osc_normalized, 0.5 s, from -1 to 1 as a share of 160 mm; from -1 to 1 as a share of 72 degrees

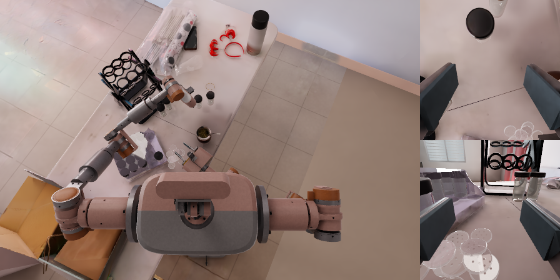R 352 124 81, 63 78 -5, 78 -63 0, 60. L 582 82 183, 20 -21 -96, -70 -71 1, 61. Camera -43 -42 1355, 33 1 -94, 1 -100 -1

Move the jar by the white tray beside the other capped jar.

done
